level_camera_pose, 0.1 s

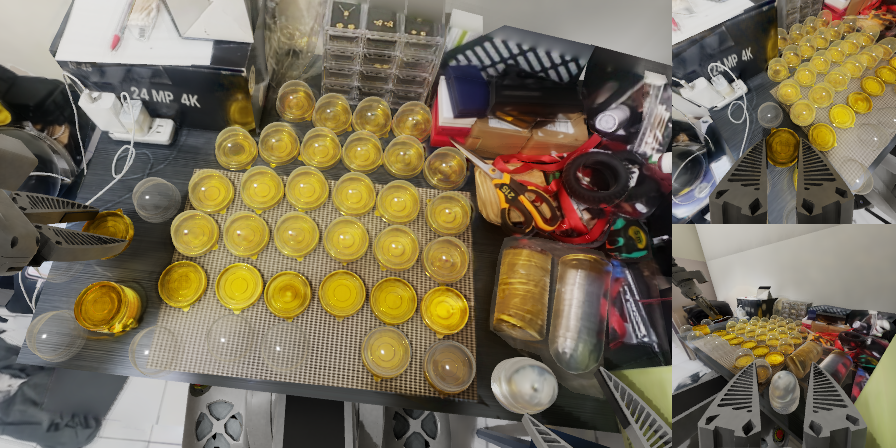R 265 500 -5, -42 38 82, 89 1 46, 91. L -301 527 205, 29 91 30, 72 0 -69, 55. Camera 611, 2 93 38, 100 -2 0
R566625249458538582589501546091 L425632301529591530572500431055

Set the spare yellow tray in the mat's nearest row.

R566625249458538582589501546092 L432632302531590531570500429051
